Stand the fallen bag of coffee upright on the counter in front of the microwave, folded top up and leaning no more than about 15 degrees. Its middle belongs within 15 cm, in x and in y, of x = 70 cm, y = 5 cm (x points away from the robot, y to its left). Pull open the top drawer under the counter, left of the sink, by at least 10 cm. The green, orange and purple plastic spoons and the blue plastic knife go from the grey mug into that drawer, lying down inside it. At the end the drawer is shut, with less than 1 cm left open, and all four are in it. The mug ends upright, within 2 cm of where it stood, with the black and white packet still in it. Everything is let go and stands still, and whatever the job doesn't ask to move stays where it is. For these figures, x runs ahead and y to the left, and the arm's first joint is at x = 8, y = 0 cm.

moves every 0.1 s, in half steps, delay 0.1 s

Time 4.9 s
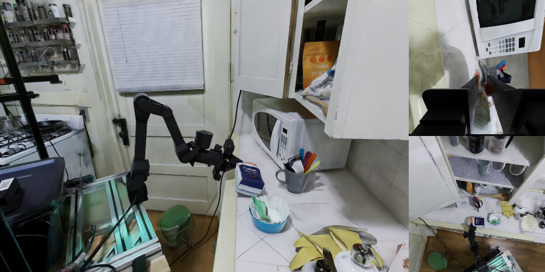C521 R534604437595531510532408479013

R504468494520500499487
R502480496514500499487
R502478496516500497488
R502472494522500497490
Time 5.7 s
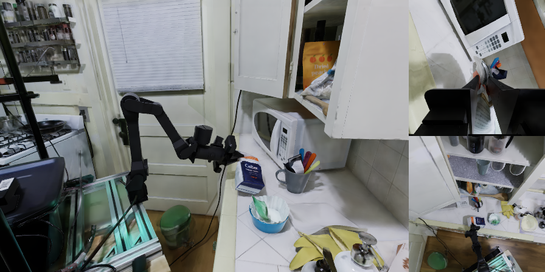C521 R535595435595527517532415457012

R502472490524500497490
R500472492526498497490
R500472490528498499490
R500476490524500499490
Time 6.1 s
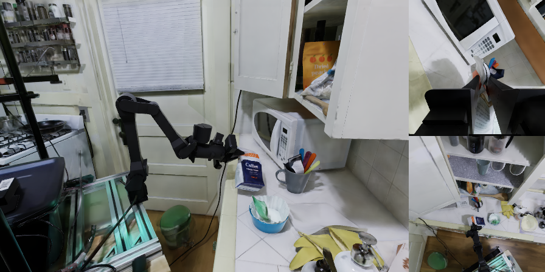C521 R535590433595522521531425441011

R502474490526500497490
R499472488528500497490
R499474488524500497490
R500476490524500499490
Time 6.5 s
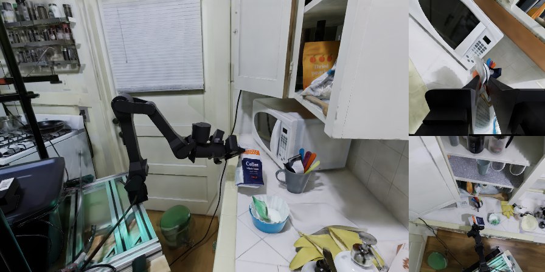C521 R535586431595517524530437428011

R500472490528500497490
R502476490524500497490
R502486496510500498490
R500494500
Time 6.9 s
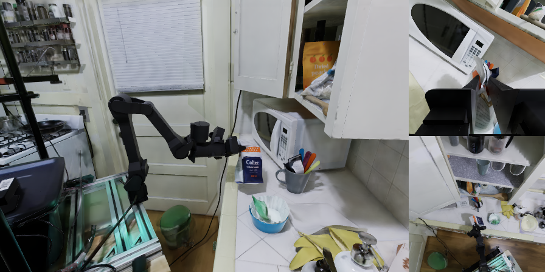C521 R535583429596513526529447420011

R502494500
R502496498
R500494500
hold
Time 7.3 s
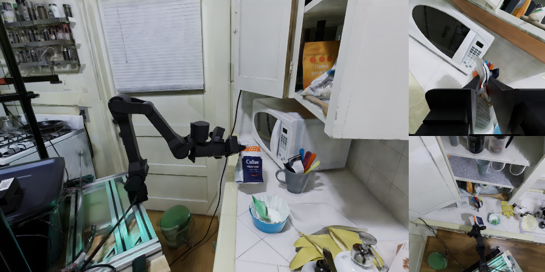C521 R535582429596513526529447420011

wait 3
R508496508504500500490
R527488529514496497490
R551480560528492495490
R566478591542488494490
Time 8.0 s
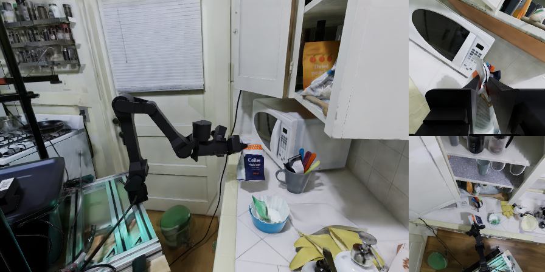C521 R539581433595510528529451418011

R571482617550484494490
R566490629554480496490
R552502632554478498490
R535510623548480500490
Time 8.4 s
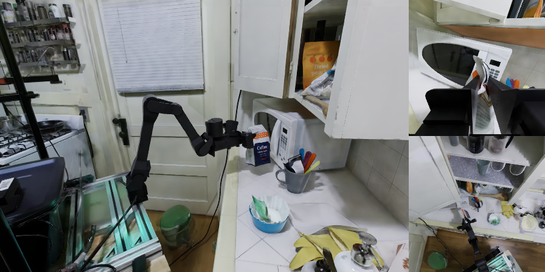C521 R553579460591493541540484410011

R520512599538484500490
R509510562524490501490
R505504522510496502490
R504500504
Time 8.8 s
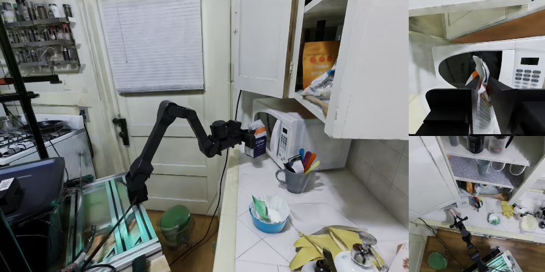C521 R556581474588485546546501411011

hold
hold
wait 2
R498510500
R500522498
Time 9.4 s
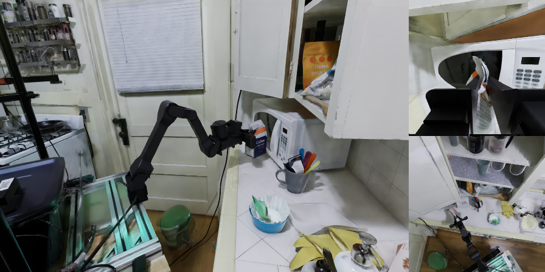C521 R556581474588485546546501411010

R500530500
R500530500
R500530500
R502530498
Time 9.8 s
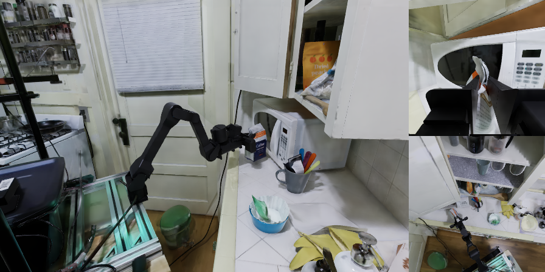C521 R556587474588486546546501411010

R500528500
R500524500
R500512500500500500540
R500504500500500500540
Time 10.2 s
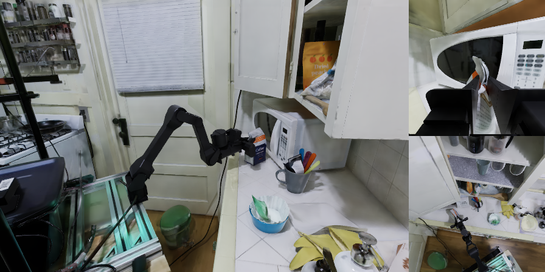C521 R556592474588486546546501411016

R500500500500500500533
R500504500500500500512
R500504500
R500506500
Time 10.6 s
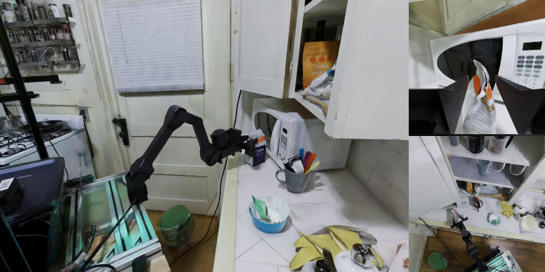C521 R556591474588484545546501411050

R500504500
R500504500
R490502496498500502500
R482500491498500504500
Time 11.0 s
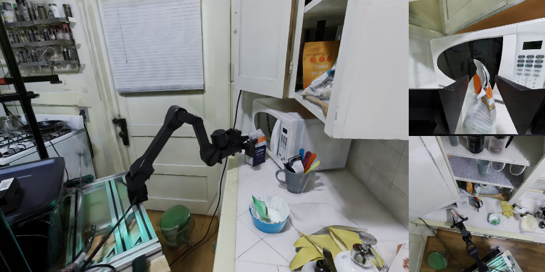C521 R555591474588485545546501411050

R479496487498500506500
R482496489
R484496491498500504500
R484498491
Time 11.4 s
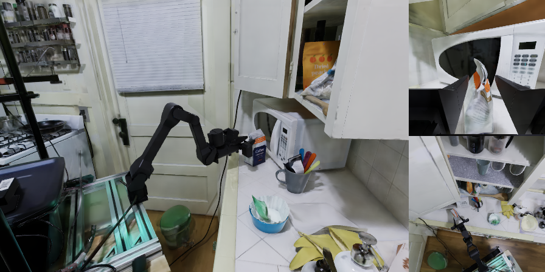C521 R551591472588489546546501411050

R488496493498500502500
R490496496498500502500
R490492494
R490494494498500502500
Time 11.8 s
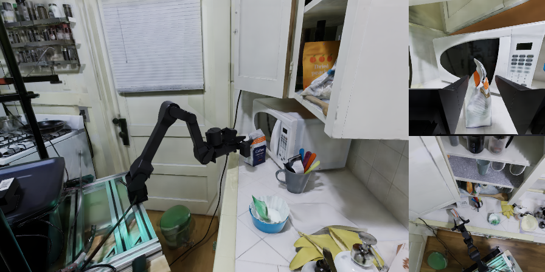C521 R549590471588491546546501411050

R492494494
R494494496498500502500
R494494496
R492494496
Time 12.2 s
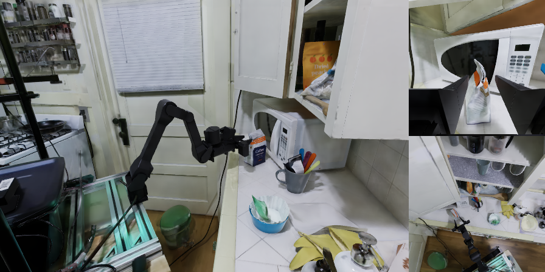C521 R547589470589493546546501411050

R492496496500500502500
R494494496
R494494496
R494492496498500502500
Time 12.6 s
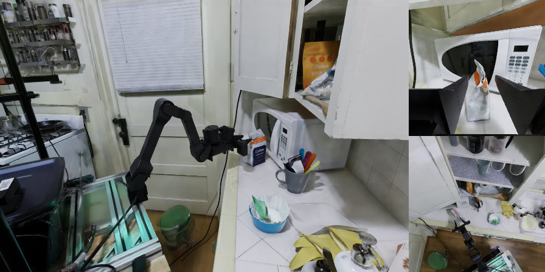C521 R546588469589493546546501411050

R494496496
R494496496
R492496494
R494494498
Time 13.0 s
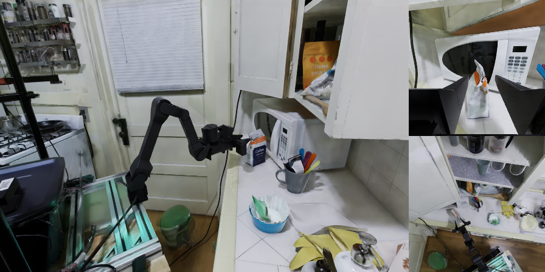C521 R544587468589495546546501411050

hold
hold
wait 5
R500502498498502502500
R500506490496504506500
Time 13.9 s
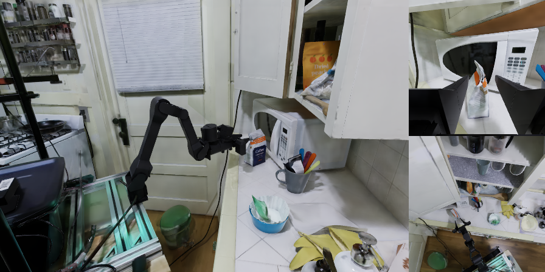C521 R544587468589495546546501411050

R495516482495504512500
R495522466493510516500
R490528456489512522500
R484536447487514527500
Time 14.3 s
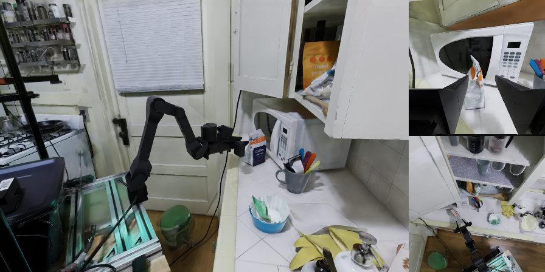C521 R543590462591507541541501409050

R475542439485516531500
R463550433483518533500
R453552426481520535500
R443556420482520537500
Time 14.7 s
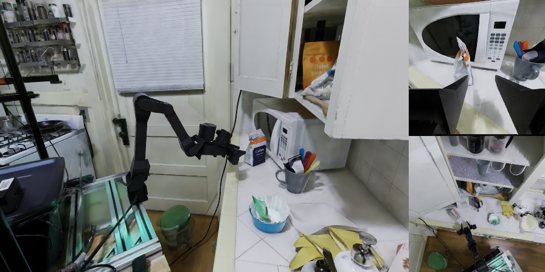C521 R535599450591531528530499405050

R433560419480520539500
R424564417480520539500
R415562420480518539500
R409560422482516537500
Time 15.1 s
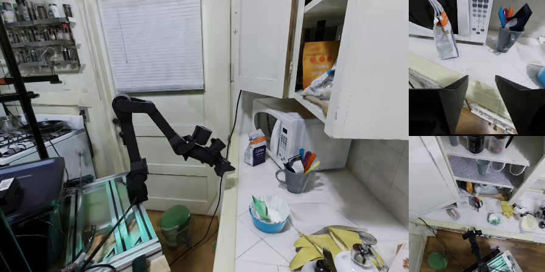C521 R522609435583554513520493402050

R405556424482516537500
R405554430481516535500
R409548438483514531500
R416544448485512529500
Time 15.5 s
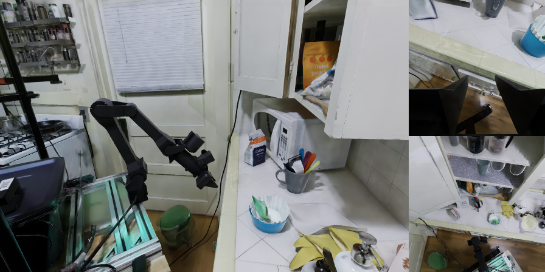C521 R503620421568573497512485402050

R424536455487510525500
R436528465489508520500
R453520474493506514500
R473512483494504510500
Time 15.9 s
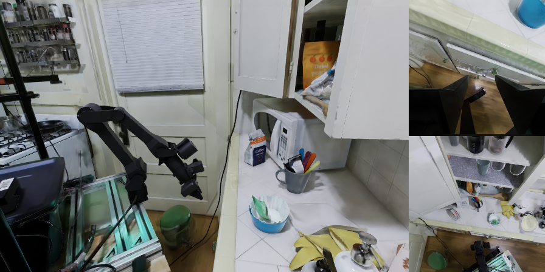C521 R489626413555582487509479403050

R490504492
hold
hold
hold
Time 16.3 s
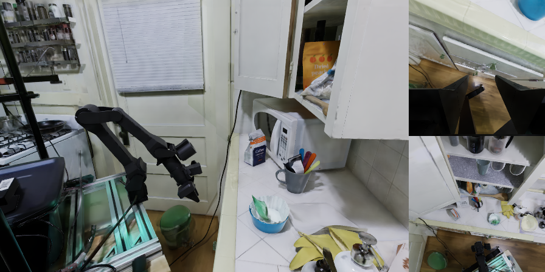C521 R487627412553584485509477403050

hold
R502502498
R508508498502502500500
R514514491506504500500
R520522489508504500500
R525530483508504500500
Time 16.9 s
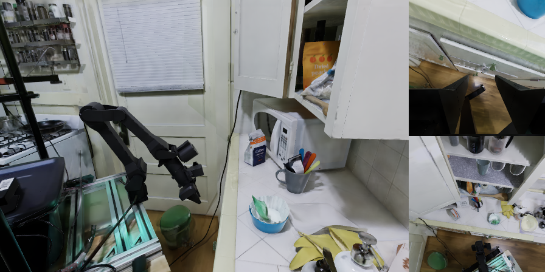C521 R489629410552584486506480402050

R529536479510506500500
R529542471510506500500
R529544467512506497500
R526546463512506495500
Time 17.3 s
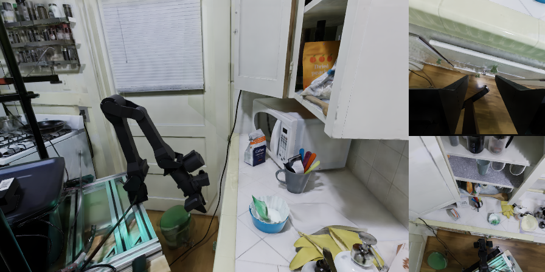C521 R495637405552585490501487401050

R520548459512508493500
R514546459510508494500
R506544460510506494500
R500544462508506494500
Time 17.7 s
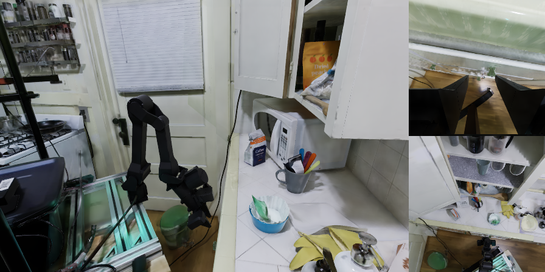C521 R498647397555583493495495400050

R498538464508506492500
R495532470506506492500
R493526476504504494500
R495518484504502494500
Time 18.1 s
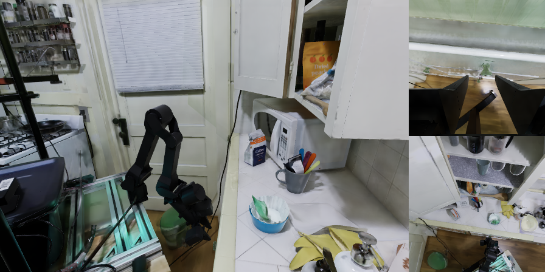C521 R497653390559580494491499400050

R496510490
R500502496
hold
hold
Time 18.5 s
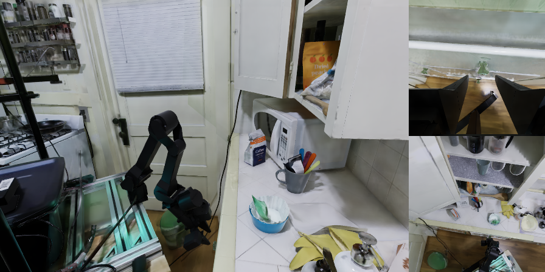C521 R496654389560580495490501400050

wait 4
R504510498500498498500
R510520496500496494500
R514520491498494492495
R514520491498494492495
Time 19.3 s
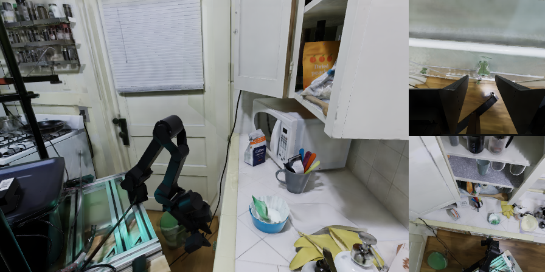C521 R498657389563578496493501400048

R514520495500496494495
R514518495500498492500
R516516495500498494500
R518514495
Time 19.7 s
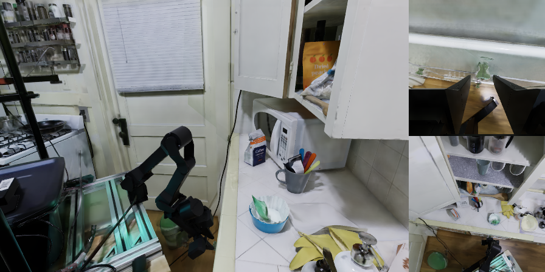C521 R501661388566575497495500400042

R512510497500500498495
R504504500500500498495
R502500498500500498490
R502500498500500500490
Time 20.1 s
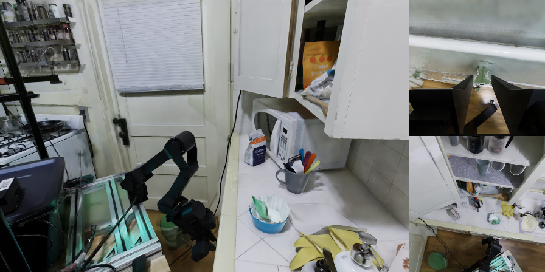C521 R502662387567574497496500400034

R502500500500500500495
R500500500500500500490
R500502498500502500495
R502502498500500500495
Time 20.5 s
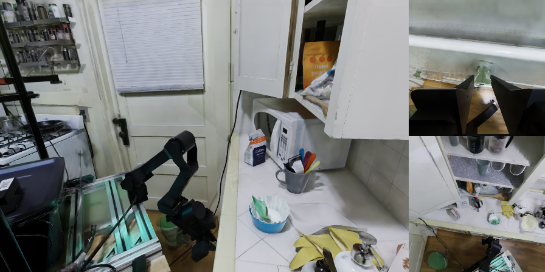C521 R502662387567574498496501400029

R502502500500500500490
R502502500500500500495
R490502502500500504495
R478502501500500510495
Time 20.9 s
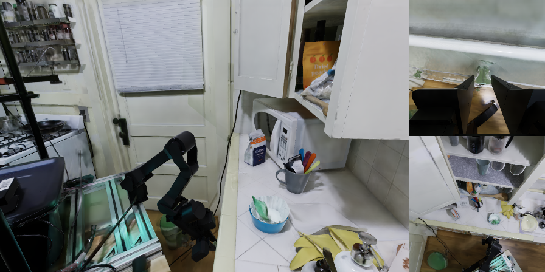C521 R502662388568574498496501400028

R470502505501498512505
R464502506501498512500
R466504505501498512500
R468502503499498512500
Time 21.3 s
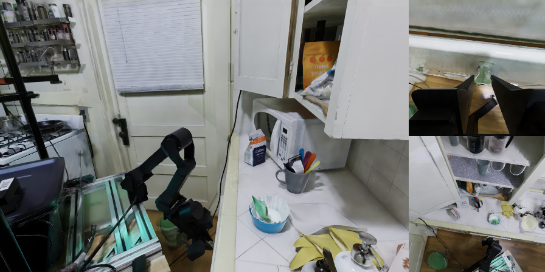C521 R497662389562579499497502400028

R470502503499498512500
R464504506501498514500
R466502505501498514500
R466502503499500514500
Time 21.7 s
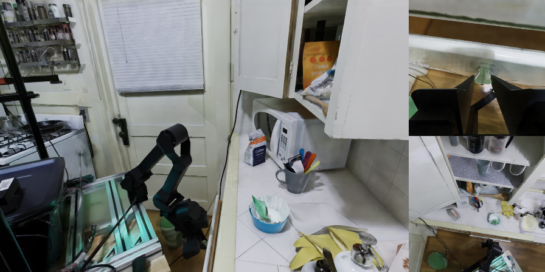C521 R492663390556583500498502400028

R466502505499498514500
R468500505499498512500
R468502505499498514500
R466502505499498514500
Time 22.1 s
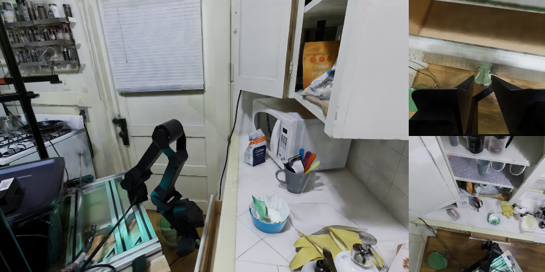C521 R485663391548588501499501400028

R468500503499498514500
R466500503499498514500
R470500503501498514500
R470500503499500512500
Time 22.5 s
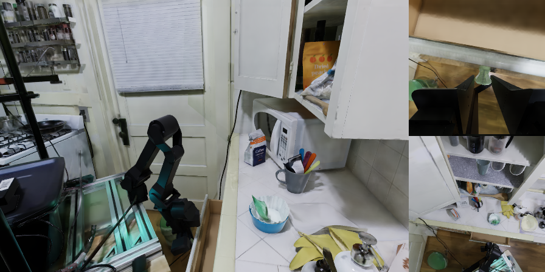C521 R478663392539592502501502400028

R470500503499498512500
R468500503499498514500
R468500505499498514500
R470500503499498514500
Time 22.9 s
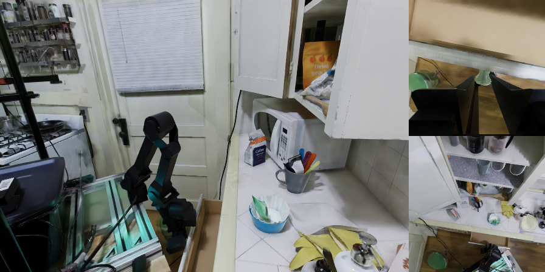C521 R472663393530595502502502400028

R482500501498498508514
R494498500500500502514
R500498498498500500509
hold
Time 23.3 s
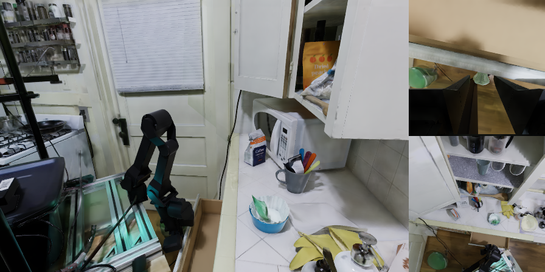C521 R470663393527596501503500400041

R500498500
hold
R498488504498496502500
R496476506496494504500
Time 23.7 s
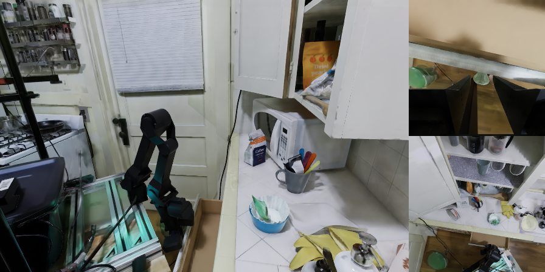C521 R470662393527596500503499400041

R492472508496492506500
R494472508494492504500
R496470508494492504500
R494470508494492504500
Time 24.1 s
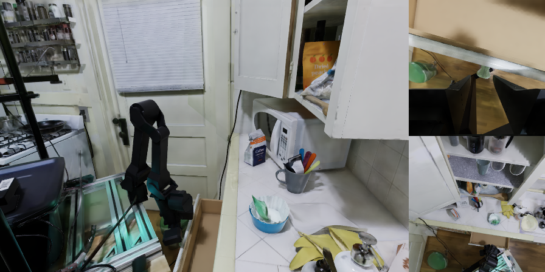C521 R469656395523597499510496401041

R496482504496496504500
R496486508492492502500
R501482516488488503500
R495480522486486505500
